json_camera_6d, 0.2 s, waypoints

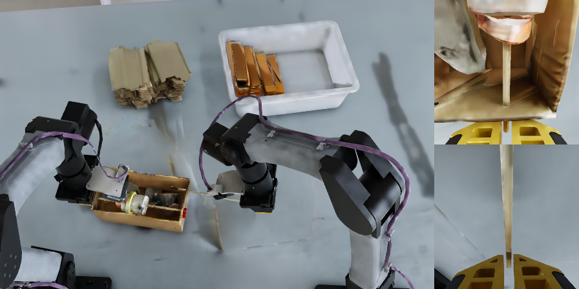R 105 129 1085, 26 57 78, 17 -82 55, 3. L -274 109 1080, 5 52 85, -13 85 -51, 3. Camera 1053, 0 -52 -85
{"right": {"position": [0.105, 0.129, 1.085], "rotation": [-0.951, 0.004, 0.310, 0.175, -0.820, 0.545], "gripper": 0.003}, "left": {"position": [-0.274, 0.109, 1.080], "rotation": [0.990, 0.088, -0.112, -0.134, 0.847, -0.515], "gripper": 0.003}}

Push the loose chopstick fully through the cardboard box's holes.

{"right": {"position": [0.068, 0.117, 1.086], "rotation": [-0.965, -0.028, 0.261, 0.170, -0.824, 0.540], "gripper": 0.000}, "left": {"position": [-0.268, 0.110, 1.080], "rotation": [0.986, 0.076, -0.145, -0.142, 0.839, -0.526], "gripper": 0.000}}
